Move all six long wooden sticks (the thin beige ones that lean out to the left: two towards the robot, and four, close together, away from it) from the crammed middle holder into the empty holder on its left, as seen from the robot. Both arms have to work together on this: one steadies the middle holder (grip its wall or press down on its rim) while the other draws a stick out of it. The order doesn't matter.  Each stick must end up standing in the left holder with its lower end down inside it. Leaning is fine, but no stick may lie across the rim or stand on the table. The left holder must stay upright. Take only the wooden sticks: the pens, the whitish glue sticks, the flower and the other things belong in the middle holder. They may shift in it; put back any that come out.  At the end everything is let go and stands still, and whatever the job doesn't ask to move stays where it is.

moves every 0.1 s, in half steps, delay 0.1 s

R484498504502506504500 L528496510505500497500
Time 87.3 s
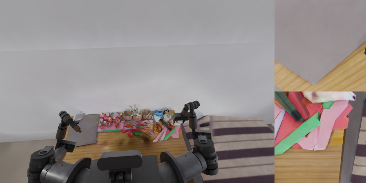C548 R616784391501600499600499505096e643769351 L348784372501600499580498439096e331771328

R469496509505512509500 L554490522510500493500
R449492515507516514500 L578486529512500489500
R435490518509520518500e470506507 L597484535516500487500e531498520
R428490522510522520500e469508505 L603484539518500486495e529496517
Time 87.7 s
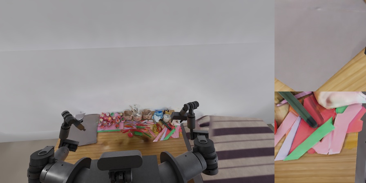C548 R605783395491599505599510492096e637771351 L364781378509599509580498440096e338771331

R428490522508524520500 L599484539519500488495
R425488521508524520500 L600482536519500488500
R422488520510524520500 L602482535518500486500
R424488519510524520500e458514492 L603482534518500486500
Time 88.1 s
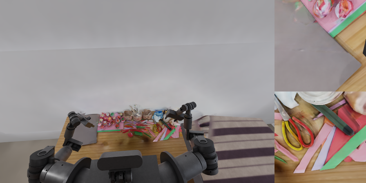C548 R589780400478596515593526475096e627774351 L386778387519596523580499440092e347772334

R424488519508524520500e461514491 L603482534517500489500
R425488516507524519500 L602482533517502489494
R424488514509522518500 L601482531516502487494
R421486514510522520495 L603480530516500487495e569506498
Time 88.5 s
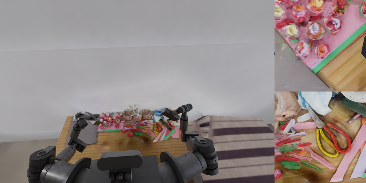C548 R572777404468591527582541461096e616777348 L409773395528589535580499440088e359772336

R423486513508522520495 L602480528514500488500e572506496
R422486511509522518500 L606480526514500488500
R424486510509522518500 L606480526515500490500
R423484508507520519500e454512472 L605480525515500490495
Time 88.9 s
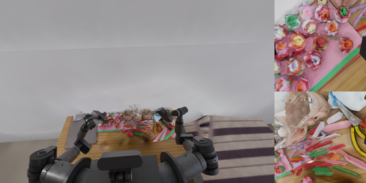C548 R556774408461583541567556451092e604780343 L431769401535582546580499440085e372773335

R422486506506520517500e457510473 L602480524514500488495
R425486507508520516500 L605478525514502488500
R431486506508518516500 L604478523515500490500
R439488504506516512500 L597480522513500491500e559494488
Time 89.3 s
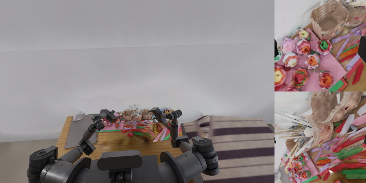C548 R540770410458574552551567446092e594783336 L454764407541573555580500440082e382772334

R447490502506514511500 L589482519512500492500e553494489
R461492502505510509500 L570486513510500493495
R471496501502506508500 L552490509506500495495
R485498501 L525496505
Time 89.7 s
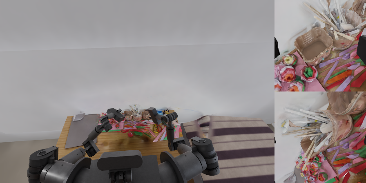C548 R531768411457569558541572444092e588783332 L469761411545566560580499440078e391770333

R496500497 L506498499
hold
hold
R492506506504498503500 L506508508495494496490
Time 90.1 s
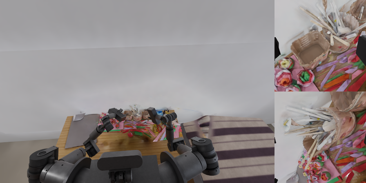C548 R530768411457569558541572444092e587784330 L470761411545566560580499440078e393770333

R486510512507496505500 L515514515490486494490
R480516517508492507500 L521522523484476490479
R473520523512488510500 L528528528479470486481
R468526525514486513500 L531530529477468485477e534476509
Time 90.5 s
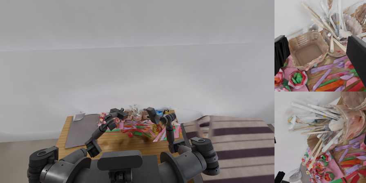C548 R525770415449561560539579453092e591786326 L474766416540570559589487456053e399767333

R464530530515486515500 L531530529477468485482e527472518
R465532529515486515500 L529528530478468484482
R466534526515486515500 L530530532478468484486
R473536523513490511500 L530530532477468485491
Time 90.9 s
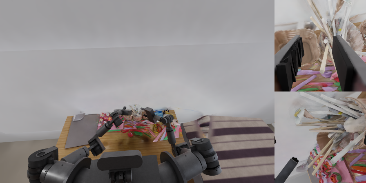C548 R517776422436546561533589467092e597789320 L481773423534575556594470483026e406761335

R478536518511492508500 L529528530477468485494e522458529
R482532514507492505500 L526524525482472487500e508462534
R487528509505494504500 L517520525484476490500
R490522507 L516516519487484493500
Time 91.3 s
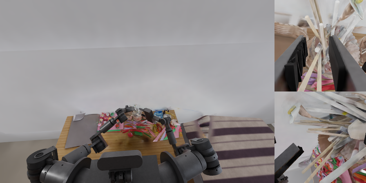C548 R513783426430539560529592475092e602791317 L486780429530581550591459511021e411754340

R493516504501498502500 L513508511492488493500
R496506502 L507504505495494496500e494488514
Le489494513
L496500502
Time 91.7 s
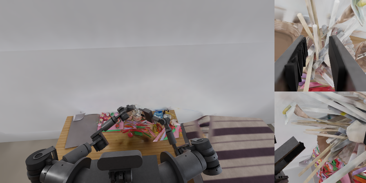C548 R512784426429538560529593476091e602791317 L488780430530582549589457516021e412751341

hold
hold
hold
hold
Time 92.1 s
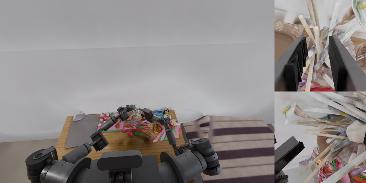C548 R512784426429537560528593476091e602791317 L488780430530582549589457516021e412751342

hold
hold
hold
hold
hold
hold
hold
R502504499
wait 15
L503512505
L507524510
L507526510
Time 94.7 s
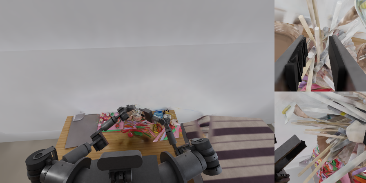C548 R512784426429537560528593476090e603791317 L488783432530582549589457516021e411751342

L507522510e489490514
L507518510e487488518
L502516512
L503508505500500500485
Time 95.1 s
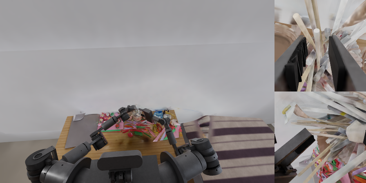C548 R512784426429537560528593476090e603791317 L490787434530582549589457516021e410750344

L501502502500500500485
hold
hold
hold
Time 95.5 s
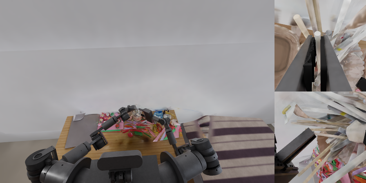C548 R512784426429537560528593476090e603791317 L490788434530582549589457516005e410751343

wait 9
R500504500 L487482500508494498500
L475462499517488498500
L459444499521486496500
L448428500522484495500e452528502
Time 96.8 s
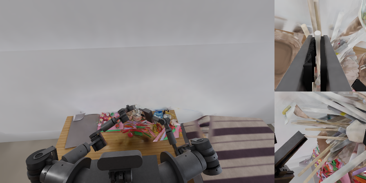C548 R512784426429537560528593476090e603791317 L485779434528575560587454517004e406754343

L443420498518486495500e453514513
L441418499514490497500
R500502500 L447424498512492498500
L454434499508494498500
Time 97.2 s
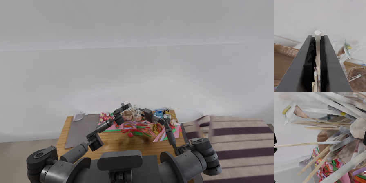C548 R512784426429537560528593476090e603791317 L473762433524567571584450519004e399757344

R501502497 L464450500505496497500
L476466501
L488484499
L498496501e490496507
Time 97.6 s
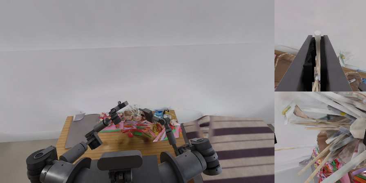C548 R512784426429537560529593476090e603791317 L467754433523565573583448520004e396756346

Le492496506
hold
hold
hold
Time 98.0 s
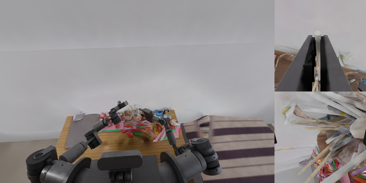C548 R512784426429537560529593476090e603791317 L467754433523565573583448520004e394757346

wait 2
L476504506503498496500
L454508510505496493500
L437530512506494490500
L426550513507492487500
L455574505506492490500
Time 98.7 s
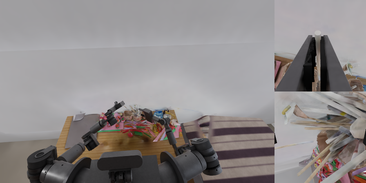C548 R512784426429537560529593476090e603791317 L455760436525559577578441520004e386764341

L490590494505494493500
L504588491503496494500
L507584492502496495500
L508564494
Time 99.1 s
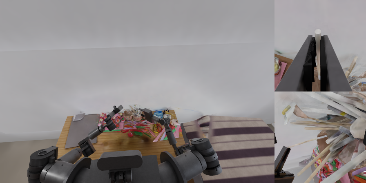C548 R512784426429537560529593476090e603791317 L455777435525554580574436520004e379774332

L511548494499498498500
L510536497
L510530497
L505516497
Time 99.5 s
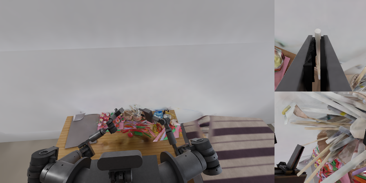C548 R512784426429537560529593476090e603791317 L457786435525554580573435521004e379777328

L501504497e504506491
hold
hold
hold
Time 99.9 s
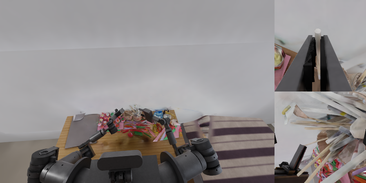C548 R512784426429537560529593476090e603791317 L457787434525554580573435521004e380777327

hold
L500500500502500499530
L500500500502500499530
L500502500500500500509
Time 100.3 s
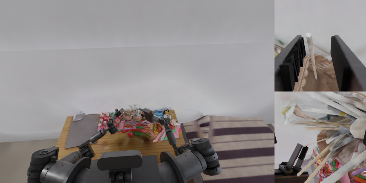C548 R512784426429537560529593476090e603791317 L457787434525554580573435521034e380777326

hold
hold
hold
L494488485
L490478467
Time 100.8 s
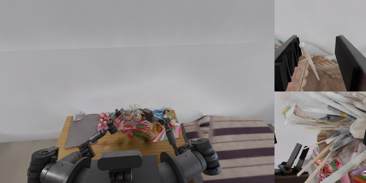C548 R512784426429537560529593476090e603791317 L457785433525554580573435521034e380777327

L513470473496510502494
L538462483491520505494
L563466513489526506490
L580478537487530505491
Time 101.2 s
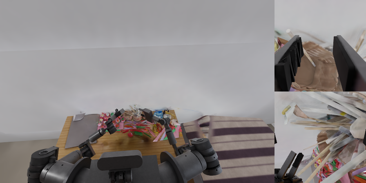C548 R512784426429537560529593476090e603791317 L466779431536561571578439513024e383771334

L570478540488526506495
L562480533489522506500
L546486524493516504500
L529490517496510502500
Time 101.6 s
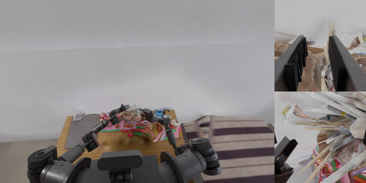C548 R512784426429537560529593476090e603791317 L478777437543567560581442506021e389762344

L516494510
L504496503
hold
hold
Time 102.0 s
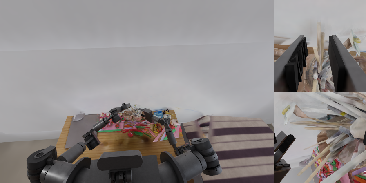C548 R512784426429537560529593476090e603791317 L479776438544567559582442505021e391759346

hold
L506510508
L515520515501502502500
L515520515
L513518516
L511516512
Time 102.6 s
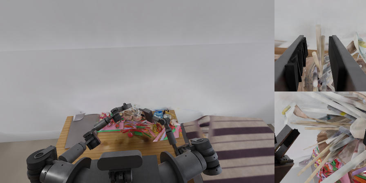C548 R512784426429537560529593476090e603791317 L482780441544568559582443504021e392758346

L508514512
L505506506500500500485
L503500501500500500485
hold
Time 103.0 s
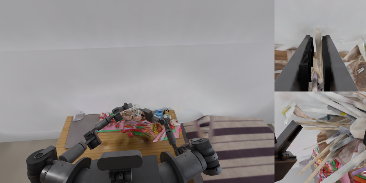C548 R512784426429537560529593476090e603791317 L483782443544568559582443504005e393757346

hold
hold
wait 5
L488484499505496502500
L479468498512492501500
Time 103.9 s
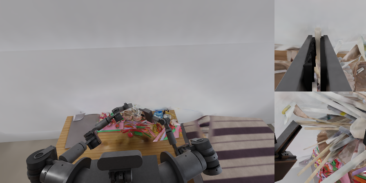C548 R512784426429537560529593476090e603791317 L483780443543567561582443504004e393758346

L469452496516490501500
L460440496520488503500
L457432495517488502500
L456428493514490502500
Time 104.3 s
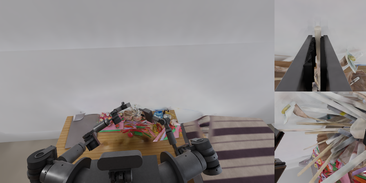C548 R512784426429537560529593476090e603791317 L475767442536558573583444504004e389760345

L454426494513492503500
L454426494512494501500
L460432496510496502500
L464444496505496502500
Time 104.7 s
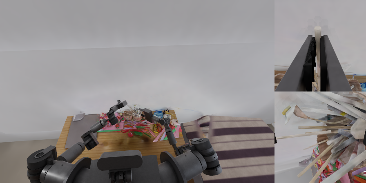C548 R512784426429537560529593476090e603791317 L465752440531553579584445503004e386760346

L476460497504498500500
L483472498
L491488500
L498496501e507504496
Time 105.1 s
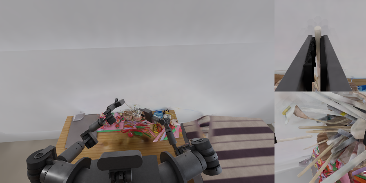C548 R512784426429537560529593476090e603791317 L461746440531551580584445503004e385759347

Le508504494
hold
hold
hold
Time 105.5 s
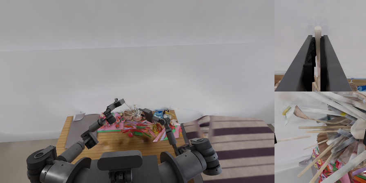C548 R512784426429537560529593476090e603791317 L461745440531551580584445503004e385761346

L476506492501492497500
L455512483500486496500
L443534473500482491500
L432554468501476488500
L461578473498480492500
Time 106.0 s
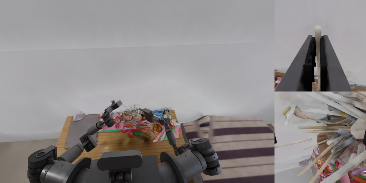C548 R512784426429537560529593476090e603791317 L449752435521549585579440514004e382767339

L493590479499484494500
L505588484499488494500
L511582486498490496500
L511564490499492498500
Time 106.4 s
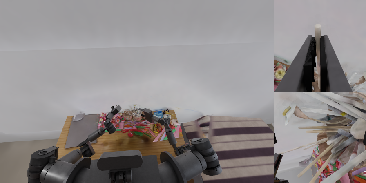C548 R512784426429537560529593476090e603791317 L449770431515548586574437523004e380776329

L512548494
L511538494499498498500
L509530495e510508481
L505516497
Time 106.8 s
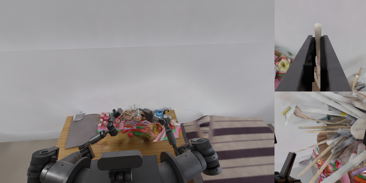C548 R512784426429537560529593476090e603791317 L451778430514548587573436524004e381778325

L502506499
hold
hold
hold
L500500500500498500530
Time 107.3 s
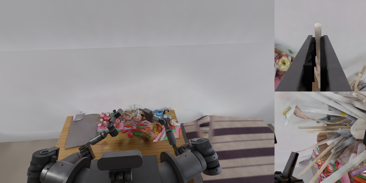C548 R512784426429537560529593476090e603791317 L451779430514548586573436524004e382779324

L500500500500498500530
L502500499500500500509
hold
hold
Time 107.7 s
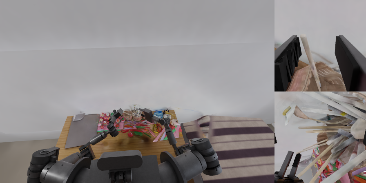C548 R512784426429537560529593476090e603791317 L451779430513548587573436525034e382779323

hold
L496488479
L494476458
L533486467489512497493
L569498480481522494493
